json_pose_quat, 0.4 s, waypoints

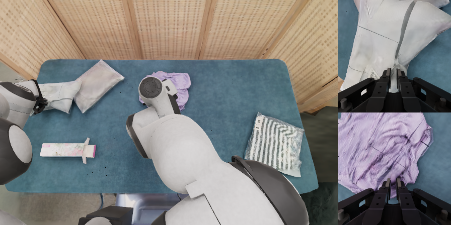R 567 68 73, 26 2 -97, -77 -60 -21, 10. L 526 599 85, 29 3 -96, -85 -45 -27, 10. Camera 225 -13 873, 36 3 -93, 8 -100 0
{"right": {"position": [0.567, 0.068, 0.073], "rotation": [0.065, -0.887, 0.443, -0.112], "gripper": 0.010}, "left": {"position": [0.526, 0.599, 0.085], "rotation": [0.088, -0.843, 0.517, -0.115], "gripper": 0.010}}

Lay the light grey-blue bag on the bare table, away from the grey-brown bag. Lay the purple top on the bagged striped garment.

{"right": {"position": [0.567, 0.066, 0.076], "rotation": [0.065, -0.888, 0.442, -0.110], "gripper": 0.000}, "left": {"position": [0.528, 0.600, 0.087], "rotation": [0.088, -0.844, 0.517, -0.114], "gripper": 0.000}}
